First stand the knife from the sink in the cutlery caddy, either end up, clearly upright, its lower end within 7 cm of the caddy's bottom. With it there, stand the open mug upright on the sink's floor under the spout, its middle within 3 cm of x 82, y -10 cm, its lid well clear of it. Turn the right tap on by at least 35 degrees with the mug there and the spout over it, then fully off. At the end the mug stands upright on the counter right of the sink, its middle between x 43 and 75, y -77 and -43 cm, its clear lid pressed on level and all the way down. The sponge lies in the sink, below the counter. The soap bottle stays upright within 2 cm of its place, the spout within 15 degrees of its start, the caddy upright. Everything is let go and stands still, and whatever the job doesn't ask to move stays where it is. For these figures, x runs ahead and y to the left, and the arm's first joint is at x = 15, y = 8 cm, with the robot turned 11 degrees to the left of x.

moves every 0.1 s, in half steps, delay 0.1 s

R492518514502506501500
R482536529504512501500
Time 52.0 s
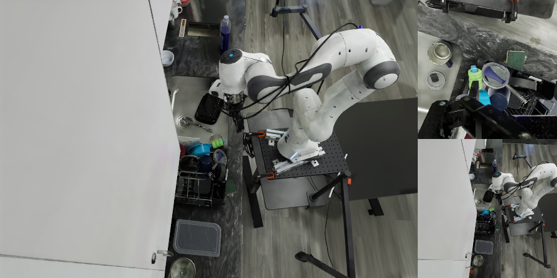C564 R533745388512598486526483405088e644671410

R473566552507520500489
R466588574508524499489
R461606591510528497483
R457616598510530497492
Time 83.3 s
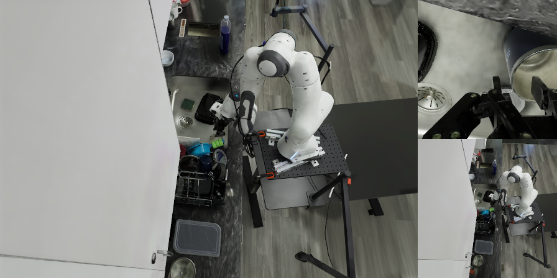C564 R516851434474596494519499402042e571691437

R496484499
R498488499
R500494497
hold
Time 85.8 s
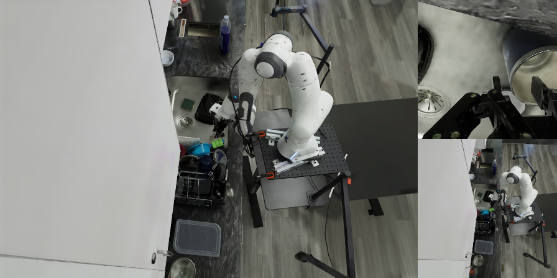C564 R515854433475597494519498402042e568694437

R494544508504500505460
R494526511505500504460
R497514510505500504461
R497506510505500504470
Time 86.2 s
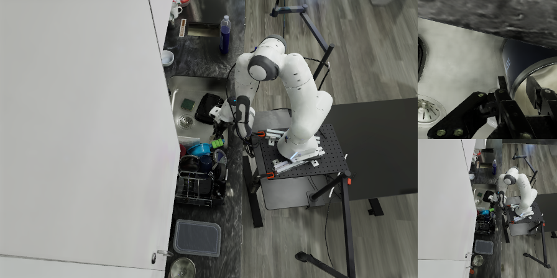C564 R515860433475596493518498402025e563700439

R497504510505500504480
R501504508505500504489
R502504507503498502493
R502504504503498502493
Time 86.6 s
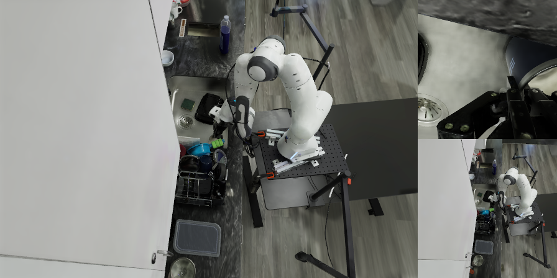C564 R514860434474596494518499402007e562700439

R502504504503498500493
R502504504
R503504502
R503502502
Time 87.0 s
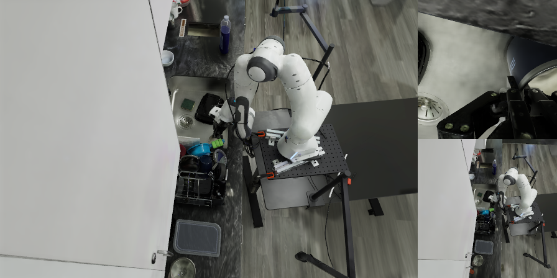C564 R514860434473596495519500402007e562701438

R503502502
R503484502
R502466504
R494440508
R485416513
R462414526499498502493
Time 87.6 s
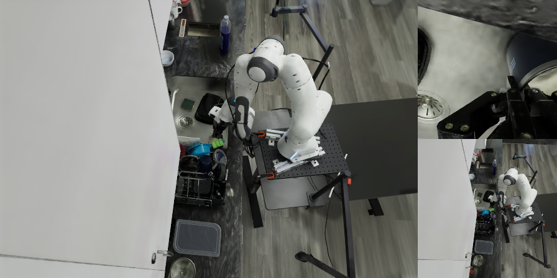C564 R514860434473596495519500402007e562700438

R444422537499496502493
R417442555499494504493
R395460568499492504493
R377474575499488504493
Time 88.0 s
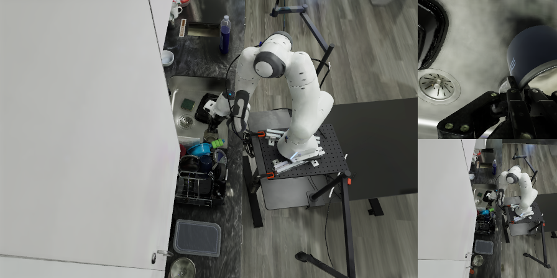C564 R504851440471596495520501402007e568695439

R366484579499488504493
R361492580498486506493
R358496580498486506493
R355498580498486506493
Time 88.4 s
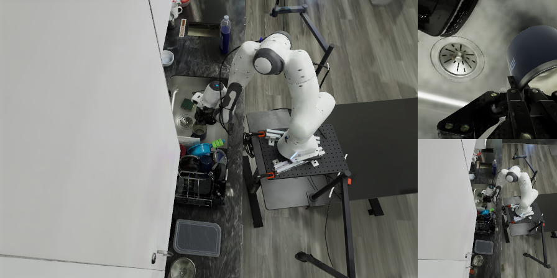C564 R486849451470595495526503403007e568699445

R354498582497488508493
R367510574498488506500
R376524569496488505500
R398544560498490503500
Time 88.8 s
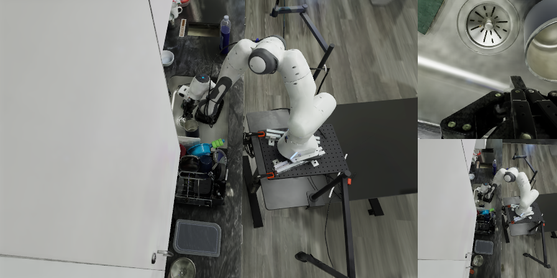C564 R469848461467594494530504405000e566707450

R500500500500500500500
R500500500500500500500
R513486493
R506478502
